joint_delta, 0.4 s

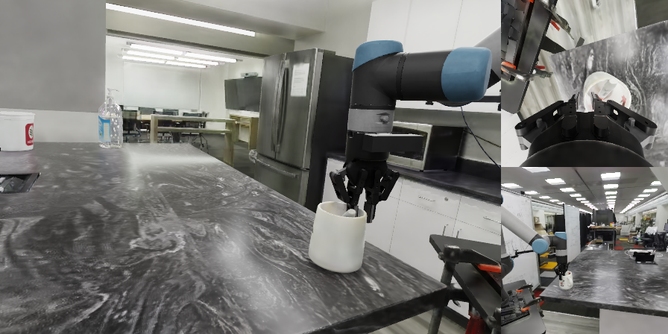R joints -207 -90 133 -131 -93 -145, 393 -60 97, -6 -2 -100, 88 47 -6, 25. Camera 464 529 283, 24 -95 -20, -96 -27 8

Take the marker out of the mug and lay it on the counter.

R500481483538502500503
